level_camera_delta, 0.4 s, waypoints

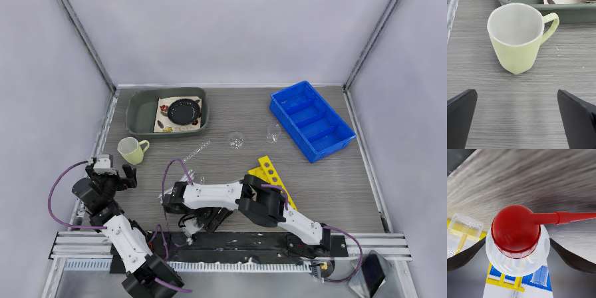R -22 919 294, 41 91 6, -69 26 68, 56. L -390 824 410, 0 27 96, 100 -1 0, 86. Camera 951, -2 86 51, 100 2 0

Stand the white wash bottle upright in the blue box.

R507466496500500501460 L500500500500500500501
